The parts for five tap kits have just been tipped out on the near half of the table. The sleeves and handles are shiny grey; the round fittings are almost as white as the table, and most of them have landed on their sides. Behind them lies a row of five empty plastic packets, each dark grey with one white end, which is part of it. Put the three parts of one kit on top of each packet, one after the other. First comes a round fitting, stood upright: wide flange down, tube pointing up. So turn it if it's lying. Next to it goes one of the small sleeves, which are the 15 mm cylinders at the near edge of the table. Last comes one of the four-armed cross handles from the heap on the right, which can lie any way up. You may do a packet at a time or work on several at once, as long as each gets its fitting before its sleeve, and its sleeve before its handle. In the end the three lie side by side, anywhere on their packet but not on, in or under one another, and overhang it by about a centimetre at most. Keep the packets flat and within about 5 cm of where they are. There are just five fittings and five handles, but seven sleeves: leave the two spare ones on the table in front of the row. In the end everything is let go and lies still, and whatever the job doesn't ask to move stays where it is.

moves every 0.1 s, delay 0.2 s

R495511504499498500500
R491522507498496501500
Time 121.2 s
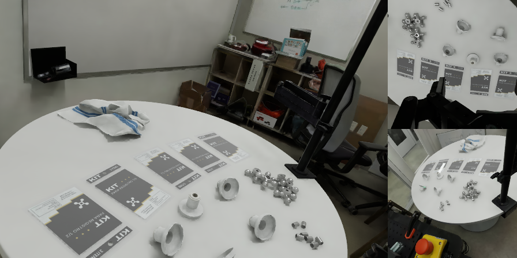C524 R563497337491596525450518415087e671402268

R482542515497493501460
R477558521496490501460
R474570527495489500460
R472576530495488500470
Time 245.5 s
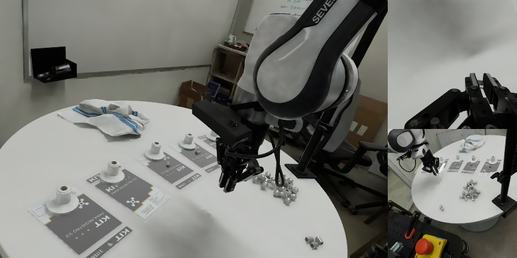C524 R534582365501600500437501578014e585427320

R425515508499444502490
R426516508499444502490
R426516507499444502490
R425518506498445502490
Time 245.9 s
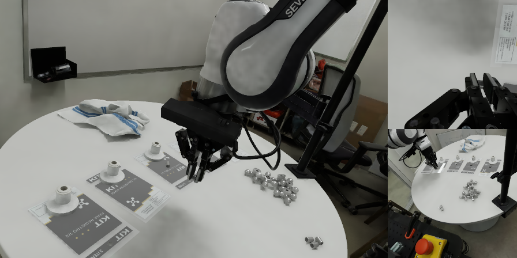C524 R516582366502600501405501532014e582433323

R425520505498445502490
R433530504498453502490
R442540502498462502490
R457547500498475502490
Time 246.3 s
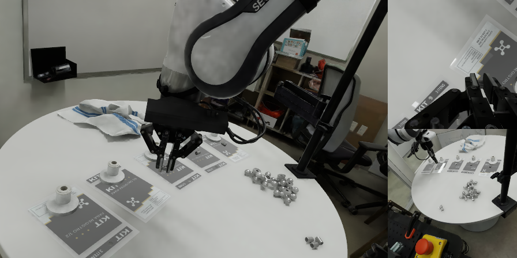C524 R500582368502600502402502480014e579442327

R468549498498485503490
R476543496498491503490
R480536495498494503490
R480525495498496503490
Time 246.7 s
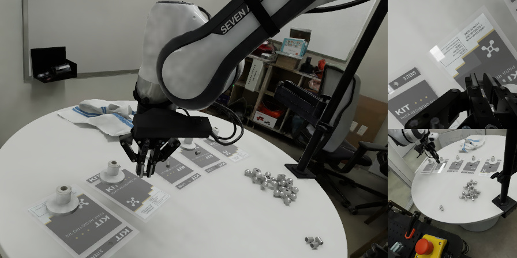C524 R494592370503600502408503462014e575452329

R481518494498497504490
R482513493498497504490
R484512492498497503490
R485512492498497503490
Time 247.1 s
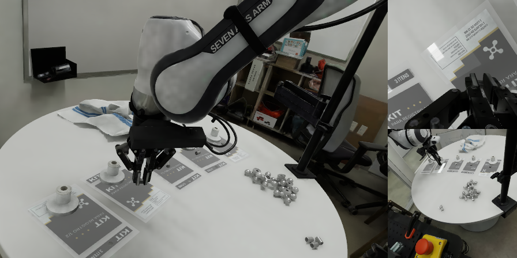C524 R493595370503600502408503461014e574457330

R486512491498497503490
R488512492498498503490
R491509496
R494505499
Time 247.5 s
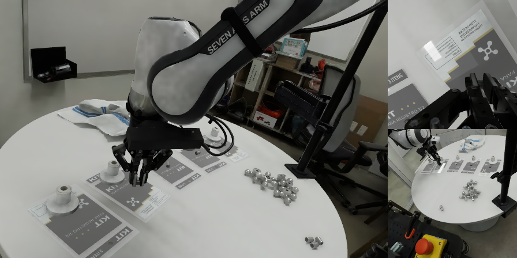C524 R491597368502600501409502459014e574458330

R496501501
R497499501
R498498500
R499498499
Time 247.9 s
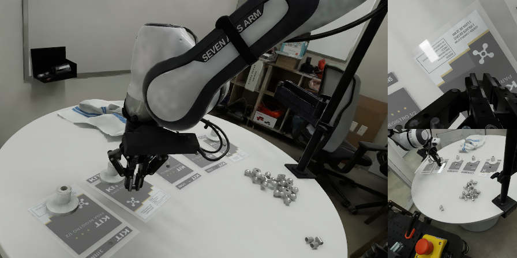C524 R489599369501600500409501459014e574461330

R500499498
R501499498
R502499498
R502499498
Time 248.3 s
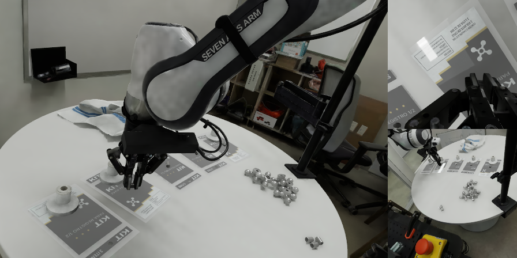C524 R489598369500600500409500459014e574461330

R502499498
R502499498
R503499498
R502499499500499499515
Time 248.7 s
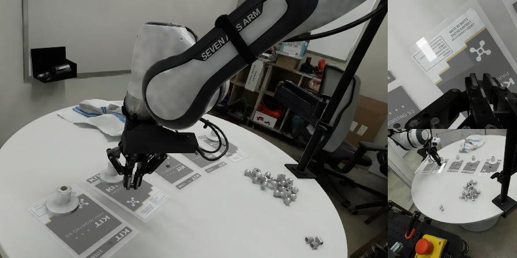C524 R489598369499600500409499459014e574461330

R502499499500499499515
R501498499500500499515
R501498499500500499508
R501498499
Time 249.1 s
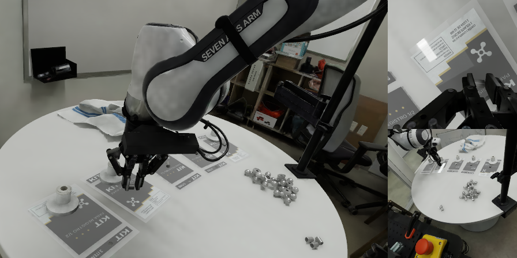C524 R489599368499600500409499459029e574461330

R502498500
R502498500
R502498500
R502499500
R502499500
R502500500
R503487500
R503473500
R522464498500511500500
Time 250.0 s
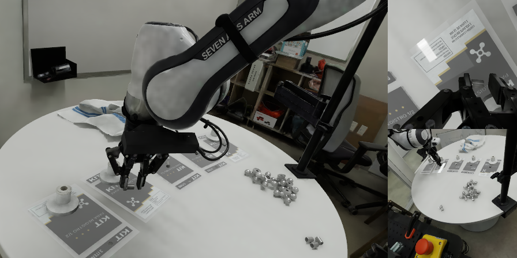C524 R489598368500600500409500458029e574459330

R541459496500520500500
R564468494501531499500
R577477492501538500500
R584487489502541501500
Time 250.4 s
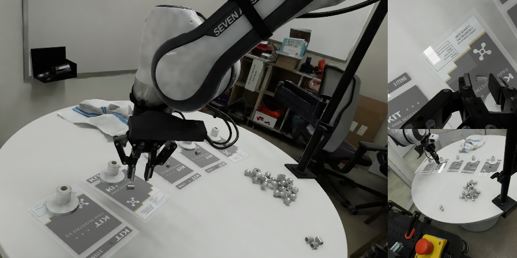C524 R496589368501600499404500472029e577449329

R586492487502543501500
R585493487503543501500
R582493487503544502500
R579492487503544502500
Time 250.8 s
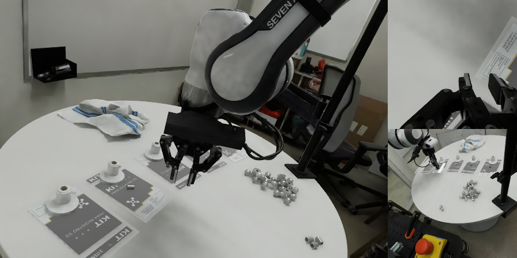C524 R522587366502600498401502513029e583435327

R578492488503543502500
R576492490503543502500
R575492491503543502500
R574493493503543502500
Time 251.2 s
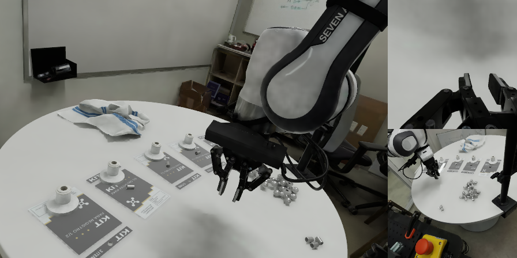C524 R547587363502600498416503555029e589426325

R574493494503543502500
R571495494503543503500
R569496494503543503500
R567499495503543503500
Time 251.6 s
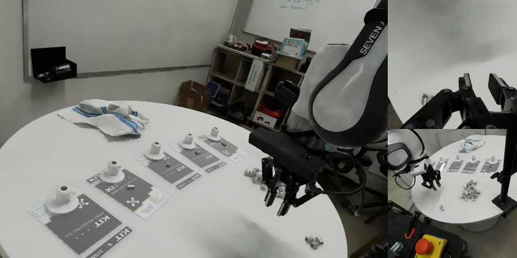C524 R574587361503600498448503585029e596421329

R565501497503542503500
R548508500503534503500
R532515503503526503500
R510514506503516503500
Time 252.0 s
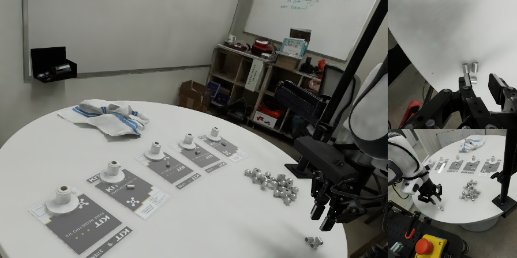C524 R598588357503600498486503599029e606420337

R494513506503509503500
R484509507503505503500
R481506508503503503500
R481505510503502503500
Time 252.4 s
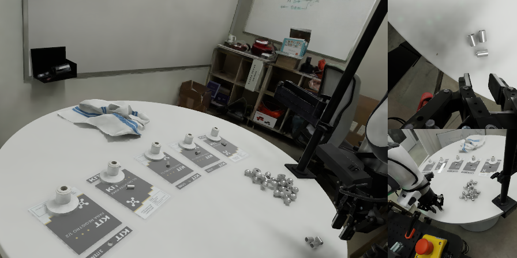C524 R605590357503600498498502600029e612422344

R483504511503502503500
R486505510502502503500
R491505508
R496504505
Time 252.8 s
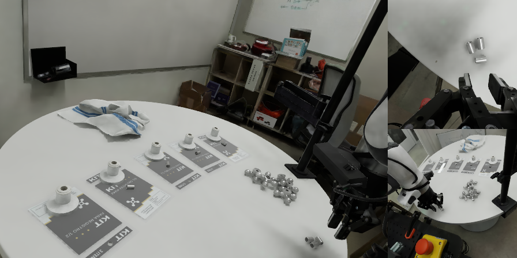C524 R601590358501600500500500600029e612423345

R499503503
hold
hold
R500499499
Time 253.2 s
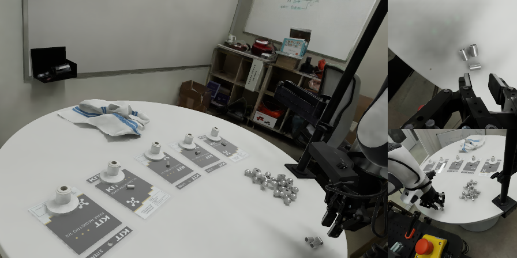C524 R600592359500600500501500600029e612425346

R500498499
R501498499
R501498499
R501498499
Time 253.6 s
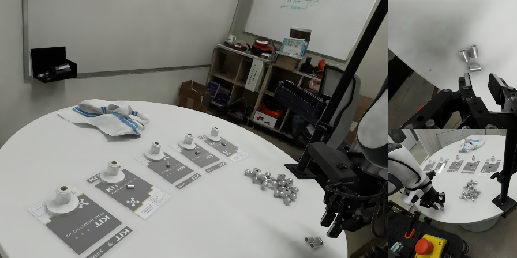C524 R600592359500600500500500600029e612425347

R501498499
R501498499
R501498499
R501504500
R500510502
R500510502
R500514502
R499516503
R498518504
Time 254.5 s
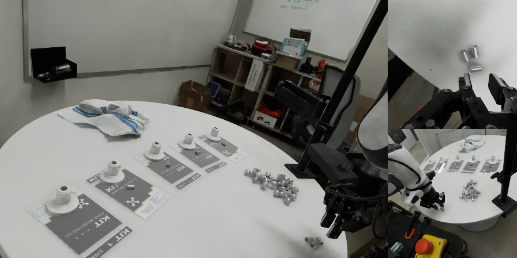C524 R600593359500600500500500600029e612426347

R498517504
R499516503
R499515502
R499513501
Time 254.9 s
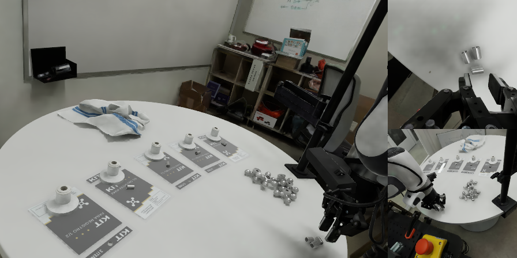C524 R600595359500600500500500600029e611429349

R499512501
R498510501
R498509502
R497508502
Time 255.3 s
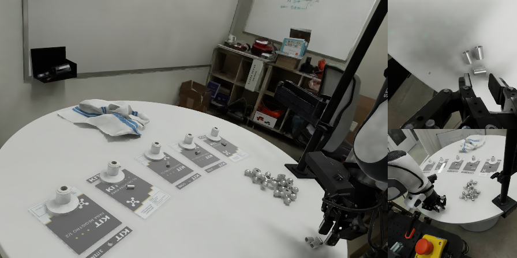C524 R601597358500600500500500600029e611431351

R497507502
R497507502
R497506502
R498506502
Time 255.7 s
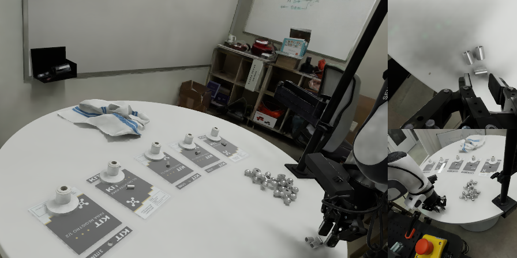C524 R601598358500600500500500600029e611432352

R499505502
R499503501
hold
hold
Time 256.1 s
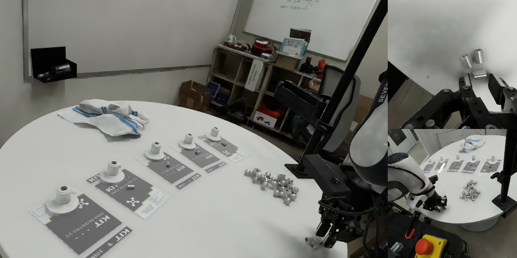C524 R600600359500600500501500600029e611433352

hold
R501498500
R501498500
R501498500
R501498500
R501498500
R501498500
R501498500500499500470
R501498500500499500470
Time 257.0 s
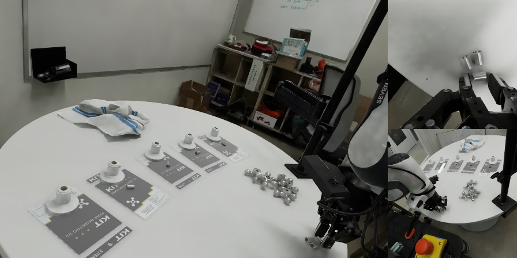C524 R600600359500600500501500600029e611434353

R501498500500499500473
R501498500500499500483
R501498500500499500485
R501498500500499500485
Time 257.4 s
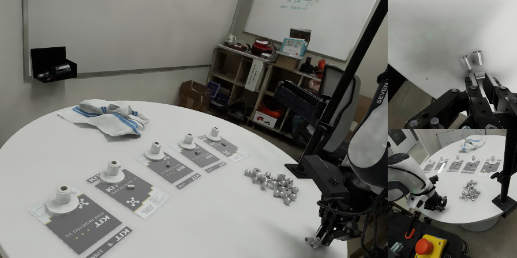C524 R600600359500600500501500600015e611434353

R501498499500499500485
R501499499
hold
hold
hold
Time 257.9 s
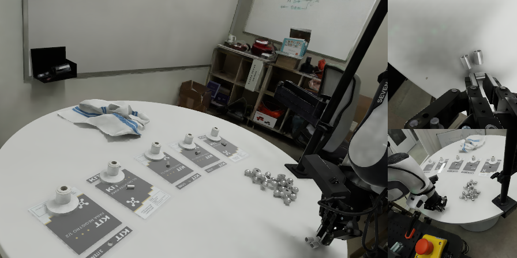C524 R600599359500600500500500600015e611433352

R498487500500499500490
R496473499500498500490
R474466497500486500490
R452463492499475499490
R431469488499465499490
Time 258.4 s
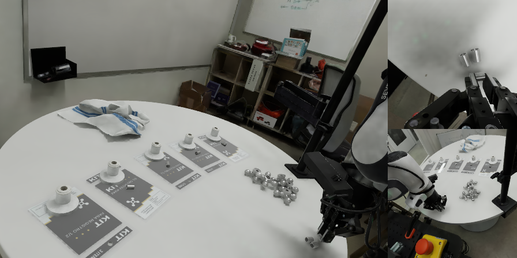C524 R599596360499600501496499600015e609429348

R420476486500460498490
R415485487500457498490
R416493491499456498490
R418498495499456498490
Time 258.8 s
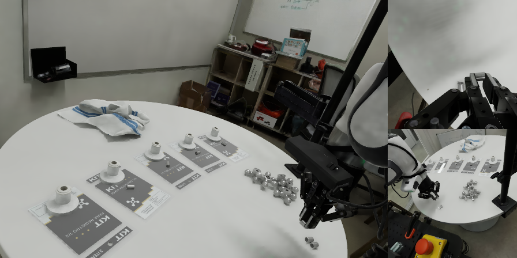C524 R578587355498600501458498591015e600421333

R419501499499456498490
R419504500500456498490
R418507500500455497490
R417510498500455497490
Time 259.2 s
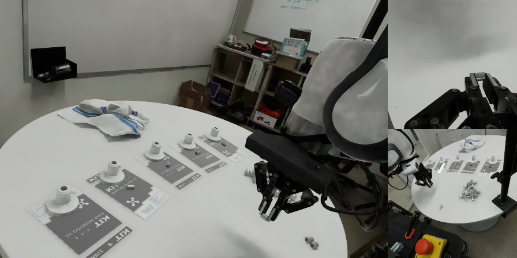C524 R553584351497600500422498562015e592420321

R416513498500455497490
R415514498501455497490
R414515497501455497490
R412516494500455497490
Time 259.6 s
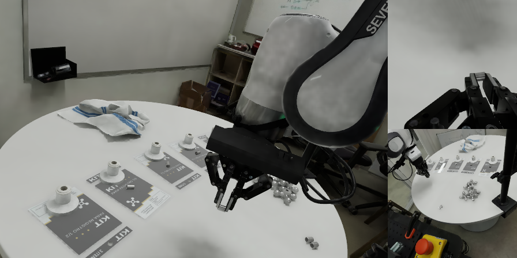C524 R529582349497600500402497520015e586424318

R411517492500455497490
R410518491500455497490
R409518491500455497490
R410521490500456498490
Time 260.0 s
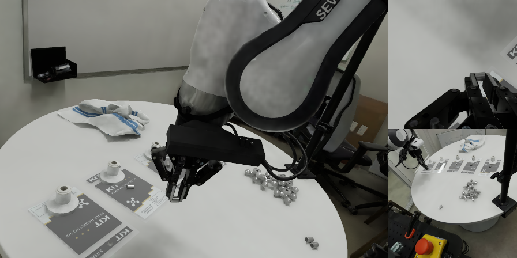C524 R505581346498600501404498473015e580432318

R411524490499457498490
R425534491499464498490
R437543493499471498490
R458549495499482498490
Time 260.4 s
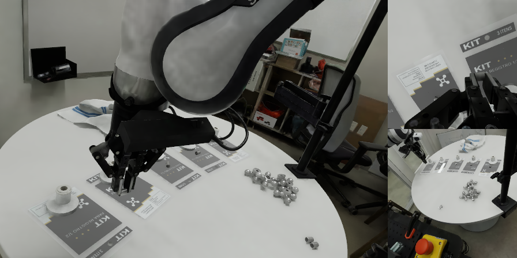C524 R482582343499600501424500434015e574445319

R473551496499490498490
R484545495499495498490
R489538493499497498490
R491527491
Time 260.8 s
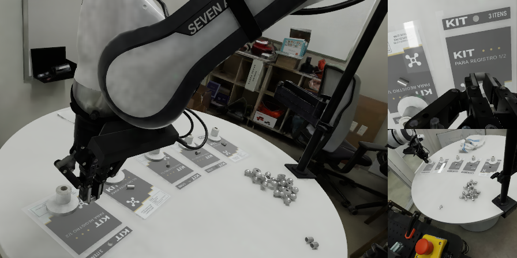C524 R473592344499600501435500424015e569459320

R493518490
R494513490
R496511489
R497512489
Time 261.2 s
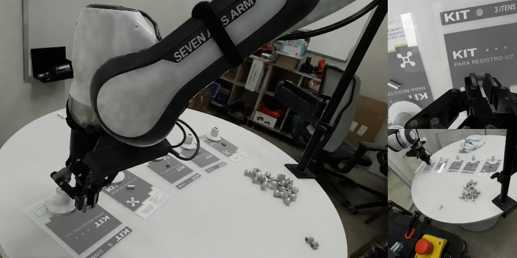C524 R472595345498600501436500424015e568464320

R498513488
R498512490
R497509493
R498505498
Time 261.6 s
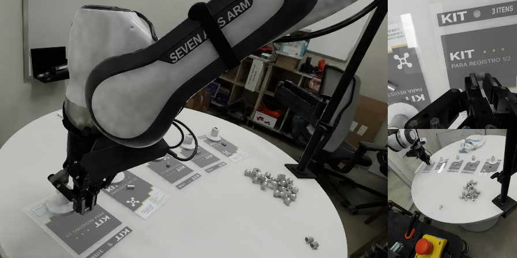C524 R472597343500600500436500423015e568466320

hold
R500498502
R501497502
R502497501
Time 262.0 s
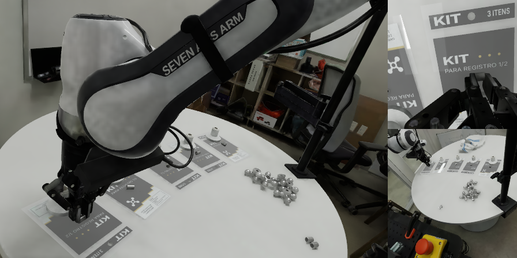C524 R471599342500600500437500423015e567468319

R502498501
R503499501
R503499500
R502498500
R502498499
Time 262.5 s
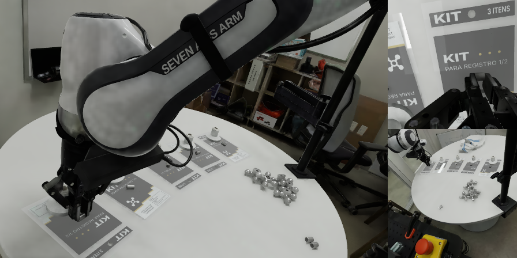C524 R471599342500600500436500423015e567469319

R502499499
R502499499
R502499499500501500514
R502499499500501500510
R502499499500501500510
R502498499
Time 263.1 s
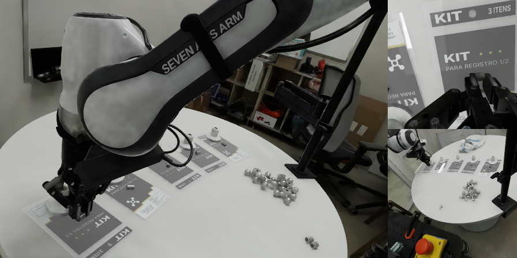C524 R471599342500600500436500423021e567468319

R501498499
hold
hold
hold
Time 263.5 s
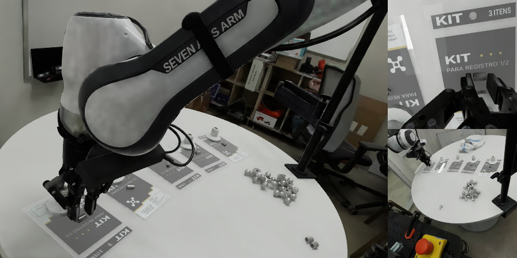C524 R472598342501600500436500423025e567468319

hold
R498501500
R498501500
R499487501
R500473501
R520464511501498501500
R540459521502496501500
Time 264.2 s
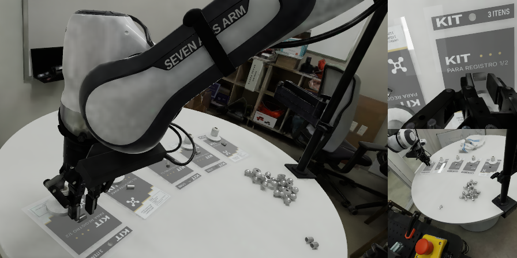C524 R472596342500600500436500423025e568464319

R563468532502494501500
R579477537502492501500
R588486539503490501540
R589491537503488501540
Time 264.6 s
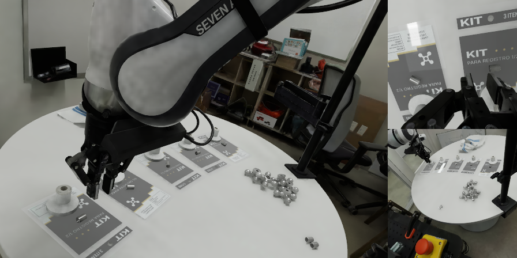C524 R483587351499600503436501423025e573452322

R587492534503487501540
R583492532503487502540
R579491532504487502532
R577490533504487502523
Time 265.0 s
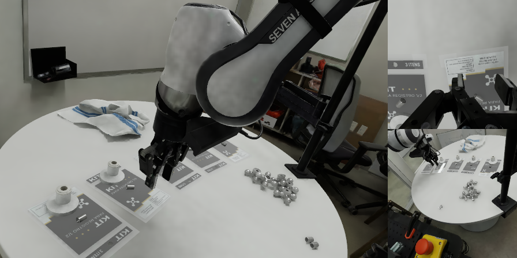C524 R509587366498600505441503420054e582439329

R575490533504487502514
R573490534504486502505
R572491535504486502500
R570492536504486502500
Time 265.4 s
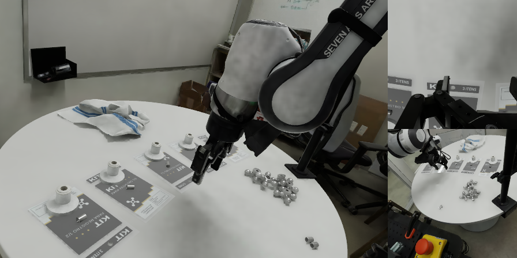C524 R534586379497600509446506416077e592431335

R569492536504486502500
R568493537504486502500
R567493538504486502500
R566494540505486502500
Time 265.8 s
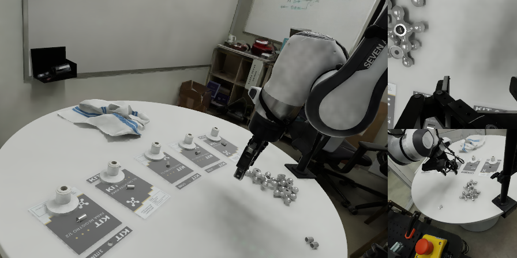C524 R558585391495599513452509413077e602428342

R551502535504487502500
R536509529504488501500
R513510518502490501500
R497510510502491501500
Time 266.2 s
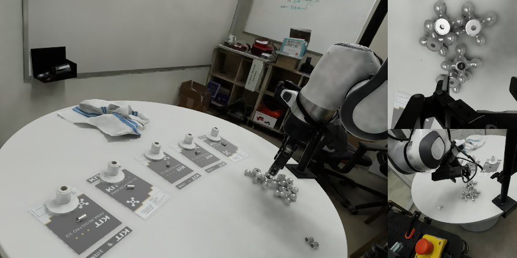C524 R580584402494599516457512410077e611427348

R488508505501492501500
R486507506501492501500
R486506506501492501500
R487505507501492501500
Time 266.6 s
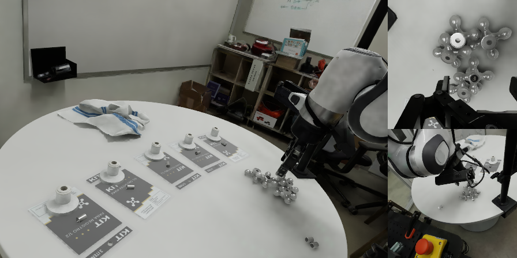C524 R582585403494599516458512410077e614427350

R488505507501494501500
R491505506501496501500
R495504505
R499502503
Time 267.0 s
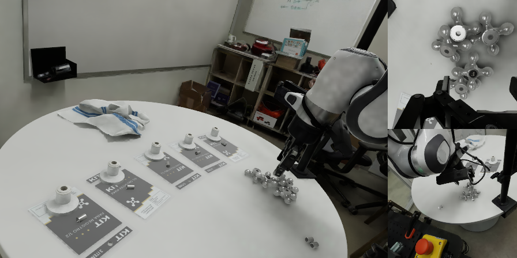C524 R579586404493598516464513408077e613429350

hold
hold
R501498499
R500498498
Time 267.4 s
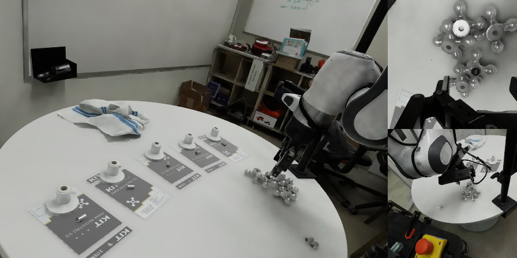C524 R579587405492598517465513407077e613430351

R500498498
R500498498
R501498498
R501498498
R501498498
R501498498
R499506501
R498513504
R497518505
R497523506
R497521506
R497521507
